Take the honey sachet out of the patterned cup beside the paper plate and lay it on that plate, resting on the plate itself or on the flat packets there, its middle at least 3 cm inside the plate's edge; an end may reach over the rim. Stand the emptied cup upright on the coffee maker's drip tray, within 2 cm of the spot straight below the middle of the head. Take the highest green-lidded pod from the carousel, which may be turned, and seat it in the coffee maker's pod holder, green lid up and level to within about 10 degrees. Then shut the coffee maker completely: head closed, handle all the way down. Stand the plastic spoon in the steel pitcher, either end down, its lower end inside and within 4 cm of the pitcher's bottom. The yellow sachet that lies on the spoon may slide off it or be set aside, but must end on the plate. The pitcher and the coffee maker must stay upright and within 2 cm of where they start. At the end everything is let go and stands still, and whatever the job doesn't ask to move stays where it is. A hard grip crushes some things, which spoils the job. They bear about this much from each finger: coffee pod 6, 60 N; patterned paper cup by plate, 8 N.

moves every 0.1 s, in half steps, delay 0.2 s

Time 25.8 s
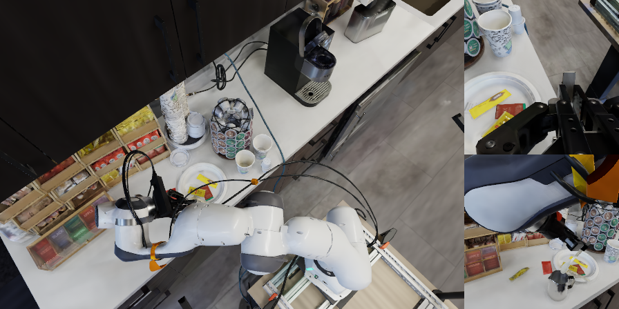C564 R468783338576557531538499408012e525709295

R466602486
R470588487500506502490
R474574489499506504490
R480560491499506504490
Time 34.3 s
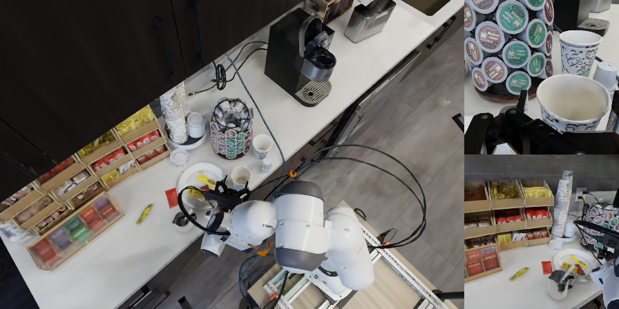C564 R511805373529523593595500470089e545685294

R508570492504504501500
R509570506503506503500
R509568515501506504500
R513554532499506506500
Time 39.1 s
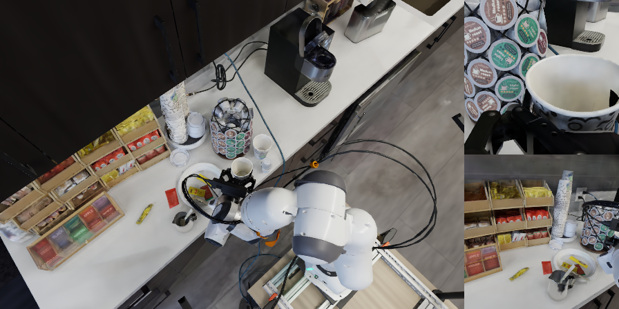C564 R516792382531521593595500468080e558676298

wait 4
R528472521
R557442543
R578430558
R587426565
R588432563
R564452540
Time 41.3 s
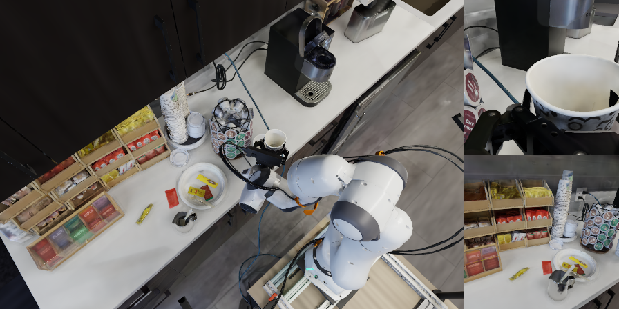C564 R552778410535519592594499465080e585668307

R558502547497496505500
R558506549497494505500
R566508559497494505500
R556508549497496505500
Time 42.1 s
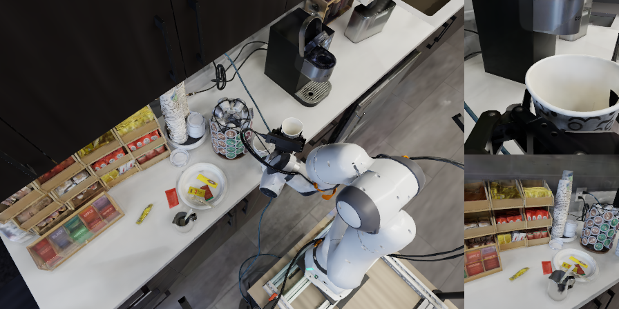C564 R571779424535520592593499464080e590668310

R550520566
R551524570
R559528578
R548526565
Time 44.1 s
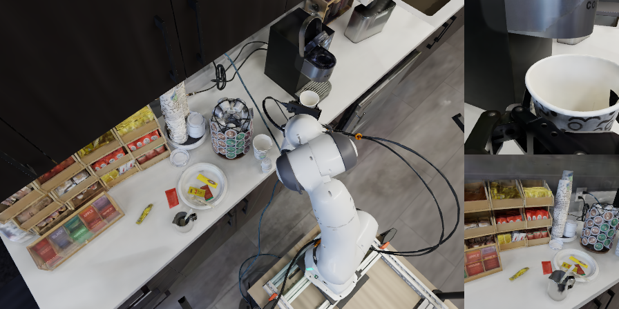C564 R595794471537518591593500462080e562691341

R516536543493496502500
R514532534495496503500
R513530530495496503500
R512530528493496502500
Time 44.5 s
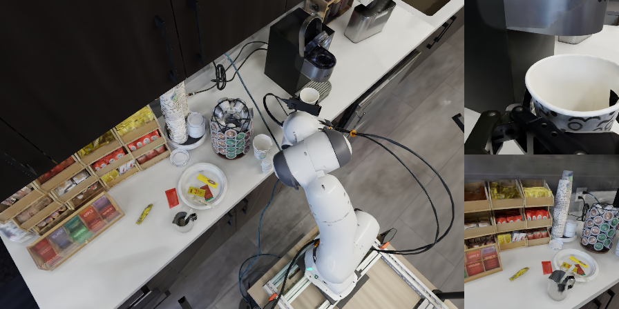C564 R597796477537518591593500462080e561696345

R512530526493496502500
R514528526493496502500
R514526520493496502500
R513524515493496504500
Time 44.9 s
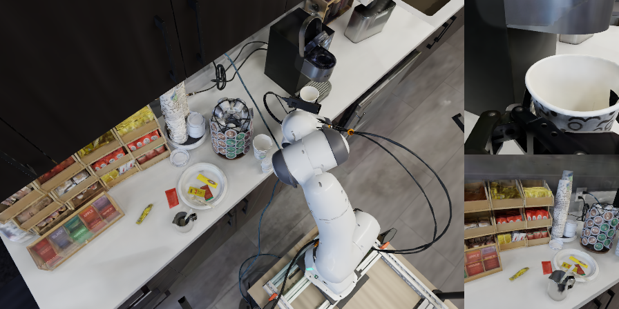C564 R597797480537518591593500462080e561698347

R510524509493496504500
R509522506493496504500
R509520506493496502500
R509520504495496503500
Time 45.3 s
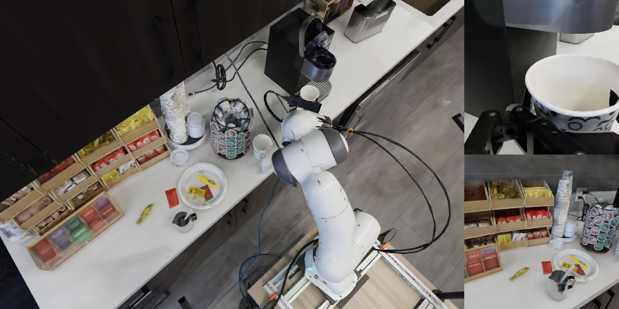C564 R598798481537518591593500463080e561699348

R509516504
R507512504
R501506502
hold
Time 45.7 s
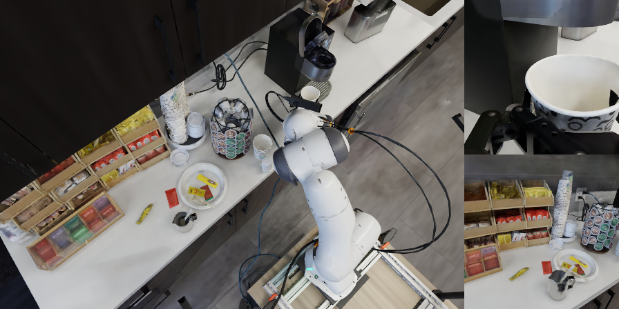C564 R599800482535521591593500464080e562700349

R496500499
hold
hold
hold
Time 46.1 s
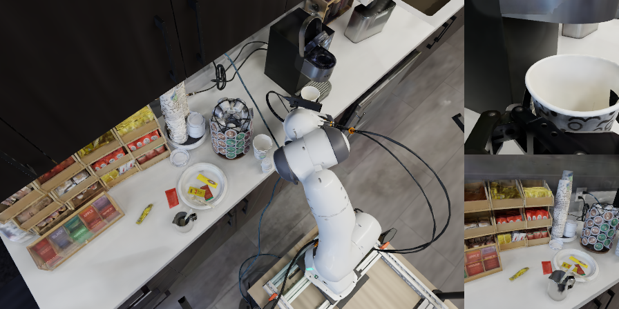C564 R599801482535521591593500464080e563700350

hold
R511498523
R521498548
R532498572
R538502588
R538506590
R530508586498498500500
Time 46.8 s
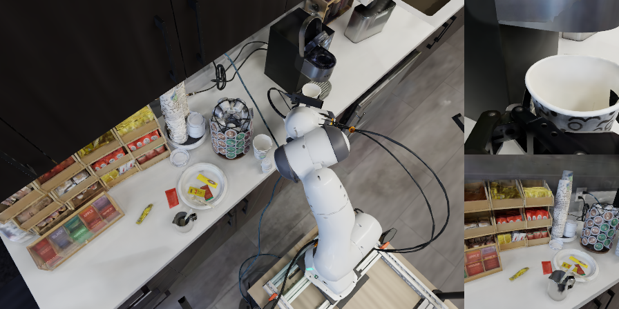C564 R602799489535520591593501464080e564703353

R520510571
R512510561
R508510551
R506510545
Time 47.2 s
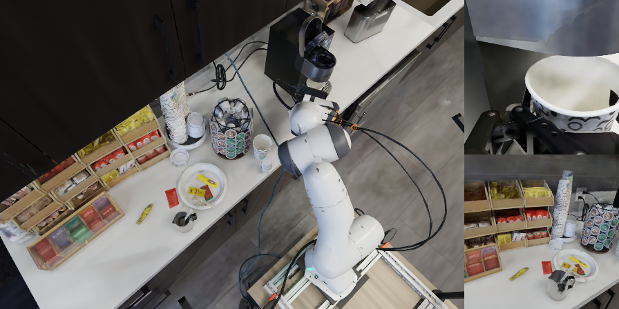C564 R607800499535521591593501464080e568709359

R505508538
R502508527
R501508523
R501508523
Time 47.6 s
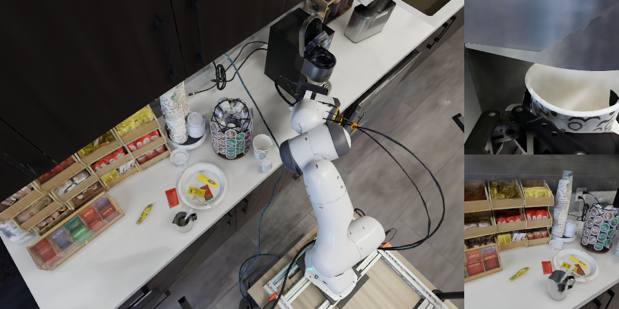C564 R609801504535521592593501464080e570713362

R503508523
R504508524
R505508522
R502506517
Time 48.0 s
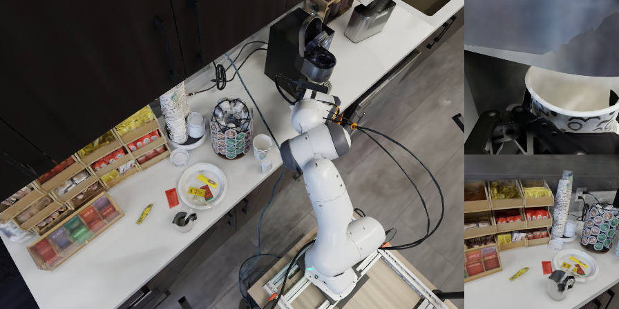C564 R609801506534521592594502465080e571715363

R499504512
R496502507
R497502505
R497502503
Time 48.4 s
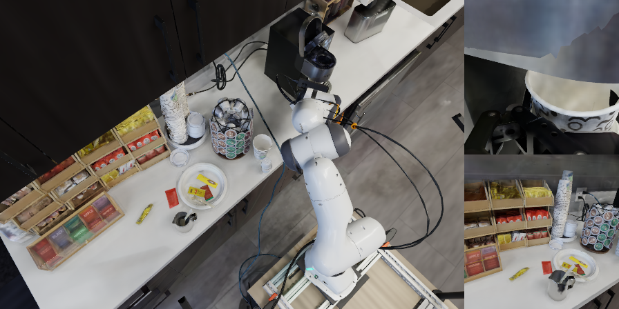C564 R610802508534521592594502465080e571717364

R499502504
hold
hold
hold
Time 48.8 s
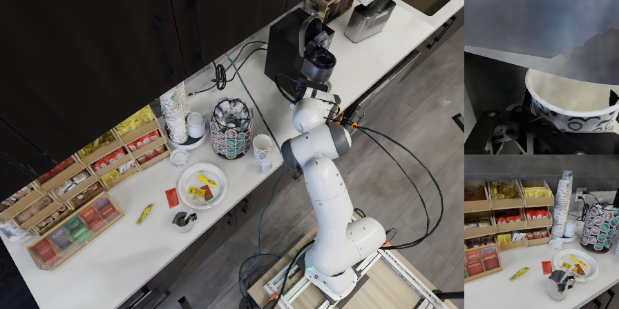C564 R609802509534521592594500465080e572717365

hold
hold
hold
hold
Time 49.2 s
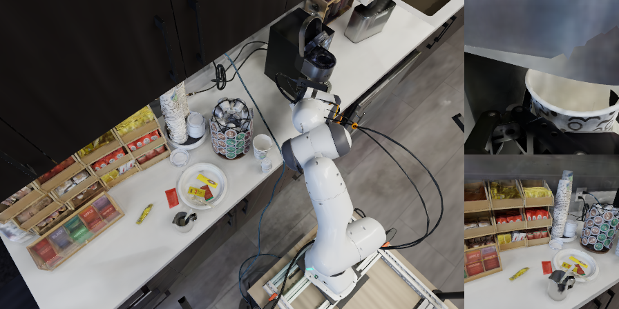C564 R610802509534521591594500465080e572717365

R500508500
R501516502
R503524505
R502528507
R504530507502498500509
R505530505502498500509
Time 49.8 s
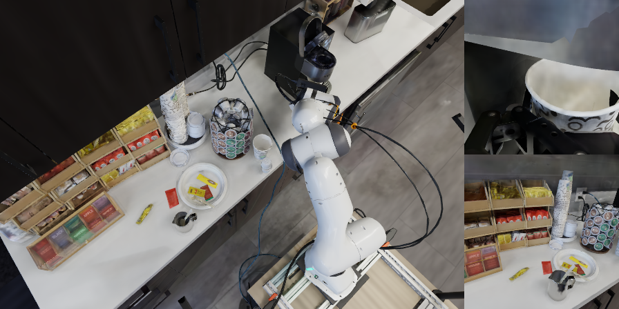C564 R610805509535522591594500465080e572719366

R505530503502498500507
R503528503
R503528505
R501526504506498499500
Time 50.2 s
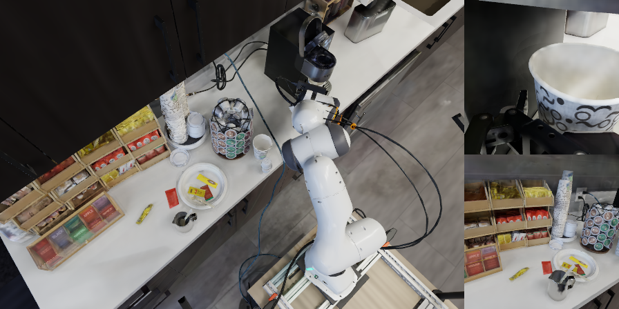C564 R611810508535523591593499464089e573722367

R495520488506498499500
R488514474508498500500
R476502447508498502500
R470492421506498501500
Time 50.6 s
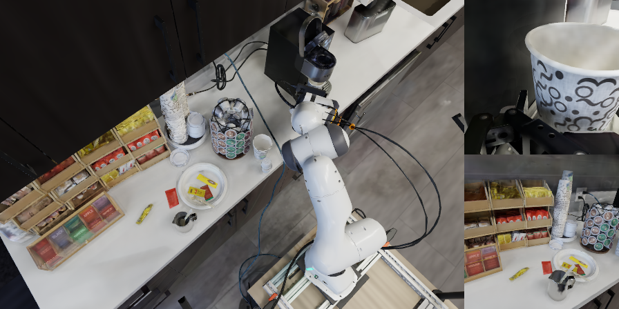C564 R611815508535524591593499465089e572723367

R463482407506498501500
R461444390501496502500
R466410378497492503500
R474376370493490504500
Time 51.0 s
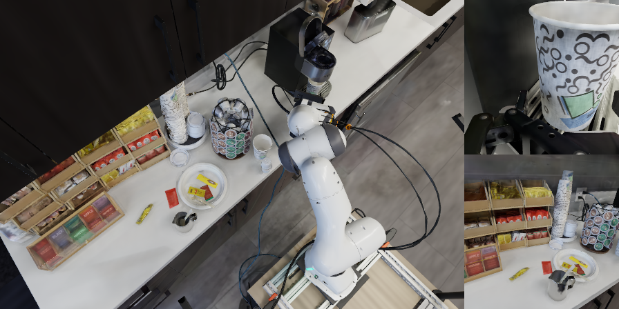C564 R607817500535524591593499464089e569718364

R487392394497494505500
R490388388492494508500
R482396380488490507500
R472394372484486506500
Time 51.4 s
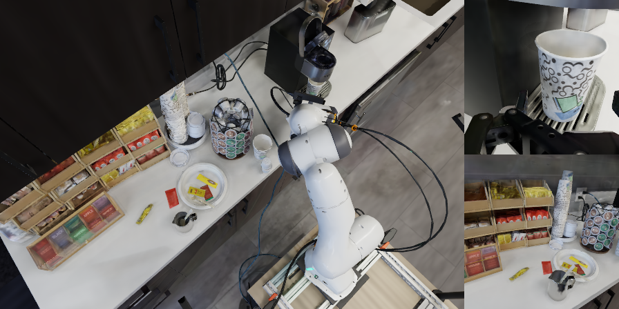C564 R603803489532526591594499467089e568702354

R456396361483480504477
R462424386489484503477
R455432382489482503480
R450450385489480503489
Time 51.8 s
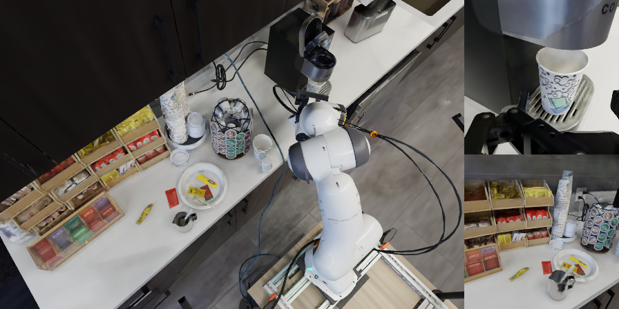C564 R599789476526534591596499473077e573687342

R442458385487478503500
R439462388489476503500
R456472411493482502500
R456474411493482502500
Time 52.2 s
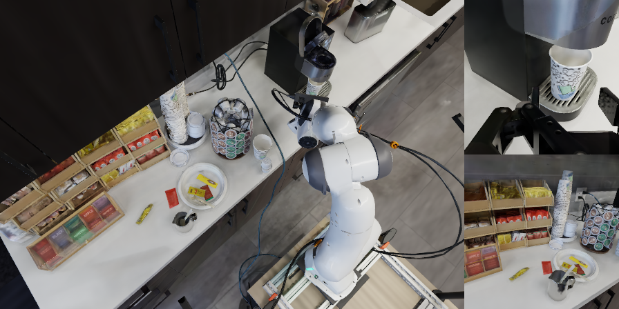C564 R591783464518539590598498482066e580677331

R452478410491480502500
R441476403489476501500
R452480418493480502500
R453478414493480502500
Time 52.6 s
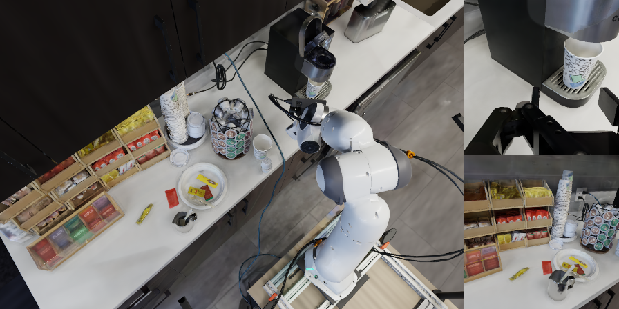C564 R584780455510544589599497490066e587672322

R450480411493480502500
R439478403491476502500
R450482418493482502500
R449480415493482504500
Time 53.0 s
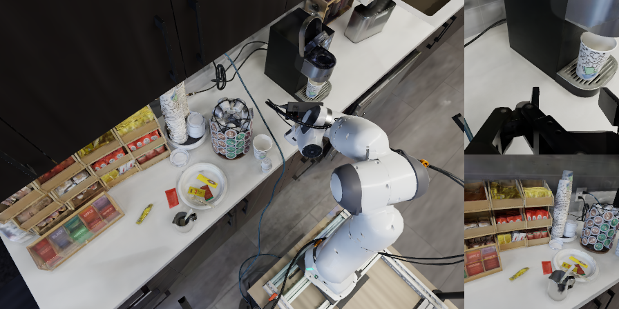C564 R577776447502547588600496499066e593669315

R446482410493482504500
R437482404491480504500
R452486418493484504500
R455486417493484504500
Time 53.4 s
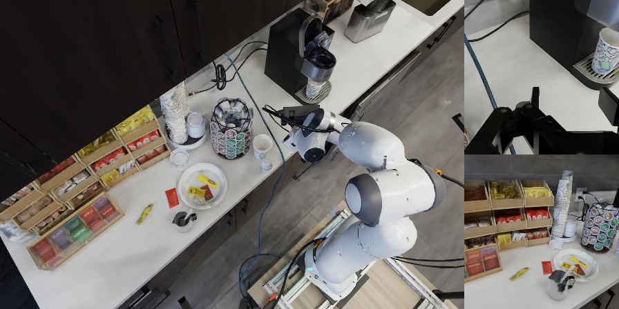C564 R568773438494551586600496509066e600668308

R455486415491484504500
R449486407489482503500
R464488421493486502500
R461490423493486502500
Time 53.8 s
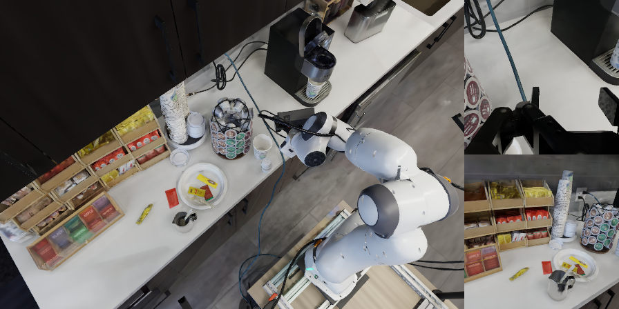C564 R559770429486554583598497519066e605667302

R456494419491486502500
R445496412487484501500
R461500431491490502500
R458506436492492500500
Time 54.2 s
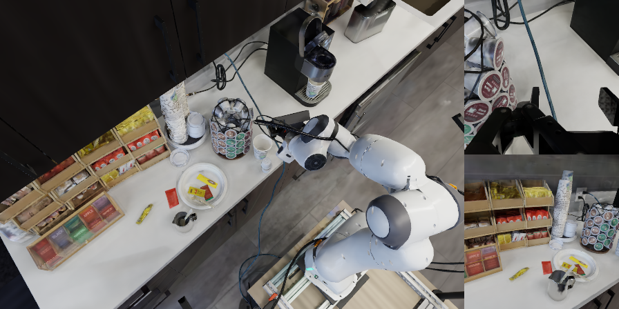C564 R551767420479557579596498527066e607667297

R452514437490492500500
R440518434486492499500
R430524440486492499500
R429532445484494496500
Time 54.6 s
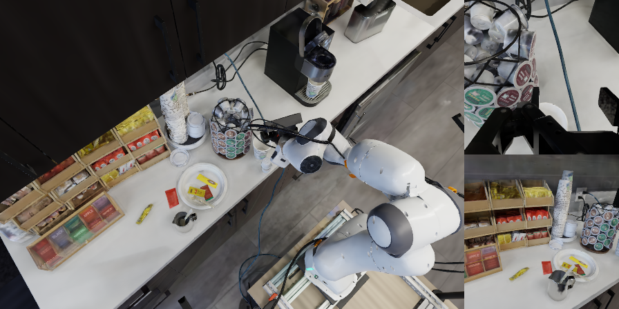C564 R541766413474560575595499533066e606667293

R428540451484496496500
R451542463487500495500
R452548470487500495500
R452550476487500495500
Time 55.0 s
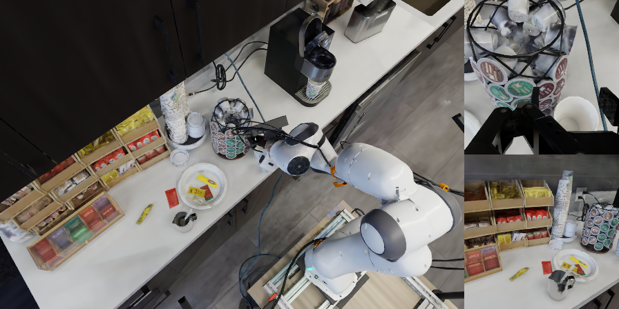C564 R528766407472564571593500537066e602666293

R449550479487502495500
R458546486489502493500
R473548502493504494500
R486548513495504495500
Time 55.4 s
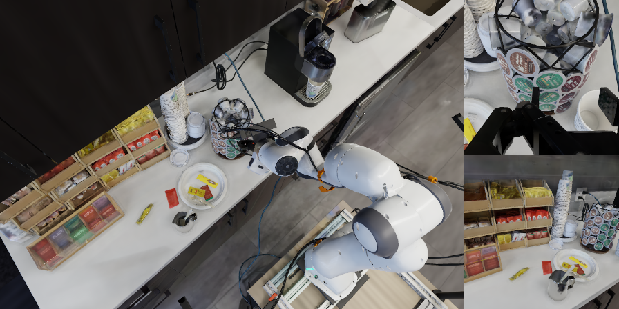C564 R519770404471568567592502538066e597666296

R495548519497506495500
R495546519497506497500
R498542516499506498500
R497538514
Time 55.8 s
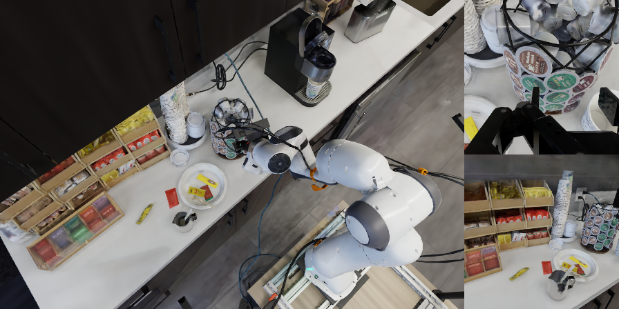C564 R516774406472570565592501539066e594667301

R497534512
R498532510
R498532510
R499528504
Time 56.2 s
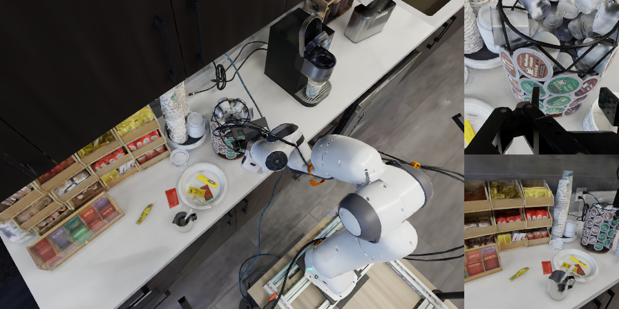C564 R515777409472571565592501538066e591667305

R500524500
R503520497
R503518495
R505516495
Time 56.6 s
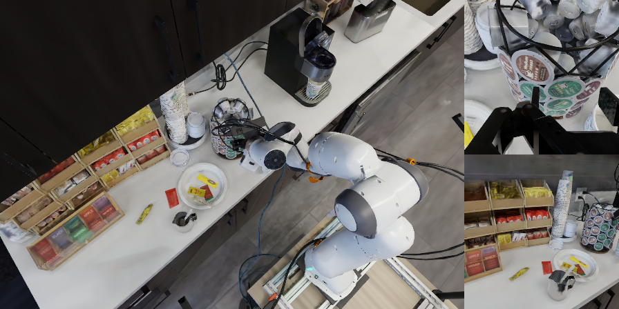C564 R514778410472571565592501538066e590668307

R505514495
R505510497
R507506498
R508504500
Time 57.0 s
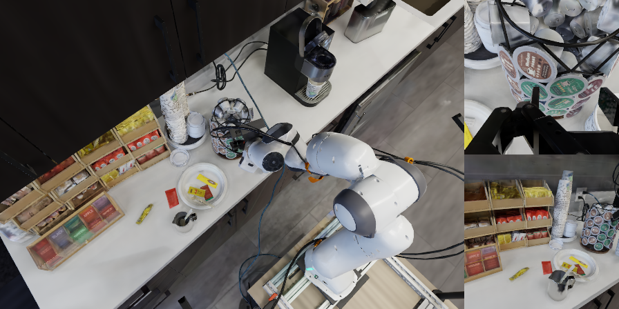C564 R514780409474571566593500537066e589668307

R507502498
R505500497
R503500497
R501500496
